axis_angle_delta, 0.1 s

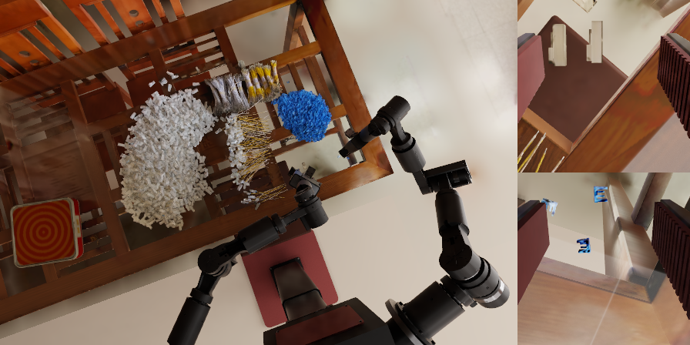R 481 -369 62, -1 -1 -100, 34 -94 1, 51. L 437 -169 70, 18 -21 -96, -76 -65 0, 56. Camera 376 44 1375, 10 -4 -99, -34 -94 0

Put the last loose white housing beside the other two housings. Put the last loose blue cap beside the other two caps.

right position: 0.2 0.0 2.0; gripper: 8.6
left position: -0.1 0.3 2.0; rotation: -0.50 -0.51 -0.70 0.6; gripper: 8.6
